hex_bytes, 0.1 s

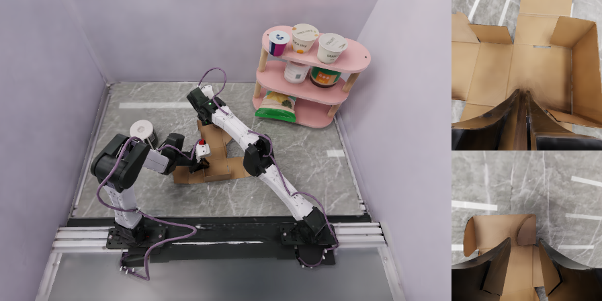R -29 898 696, 10 74 67, 96 -26 13, 46. L -53 928 479, 86 46 21, 22 2 -97, 12. Camera 949, 2 86 51, 100 -3 0

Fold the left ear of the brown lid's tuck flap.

7C87FD8367FD81680D77A8068007FD800800800D9B
